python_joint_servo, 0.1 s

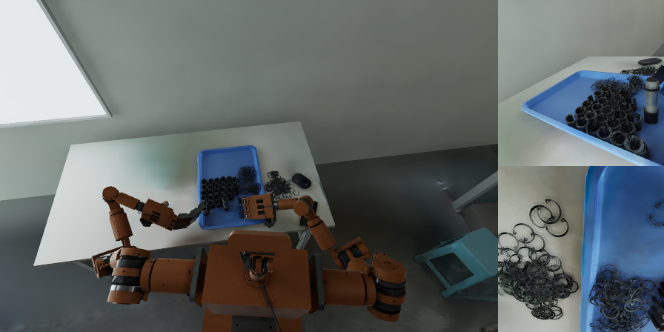R joints 133 -88 -124 -80 -109 -70 98, 436 -39 65, 38 -52 -77, -78 -62 4, 108, tips -130 -34 145, -216 -155 114, -195 -189 113, -166 -214 101. L joints -96 -55 -119 85 -106 -135 -21, 407 430 181, 94 1 -35, 14 -93 35, 121, tips -131 38 143, -216 177 107, -192 209 104, -161 232 94. Camera -166 12 1399, 56 4 -83, 6 -100 0
right.servo_j([2.317, -1.537, -2.170, -1.397, -1.897, -1.213, 1.717])
right.gripper.move(0.108)
right.move_thumb(-0.130, -0.034, 0.145)
right.move_index(-0.216, -0.155, 0.114)
right.move_middle(-0.195, -0.189, 0.113)
right.move_ring(-0.166, -0.214, 0.101)
left.servo_j([-1.684, -0.952, -2.082, 1.475, -1.852, -2.360, -0.362])
left.gripper.move(0.121)
left.move_thumb(-0.131, 0.038, 0.143)
left.move_index(-0.216, 0.177, 0.107)
left.move_middle(-0.192, 0.209, 0.104)
left.move_ring(-0.161, 0.232, 0.094)

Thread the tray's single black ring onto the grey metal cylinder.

right.servo_j([2.320, -1.539, -2.173, -1.391, -1.886, -1.219, 1.704])
right.move_thumb(-0.129, -0.033, 0.146)
right.move_index(-0.216, -0.155, 0.115)
right.move_middle(-0.194, -0.188, 0.113)
right.move_ring(-0.166, -0.213, 0.101)
left.servo_j([-1.676, -0.955, -2.084, 1.481, -1.850, -2.358, -0.360])
left.move_middle(-0.191, 0.209, 0.105)
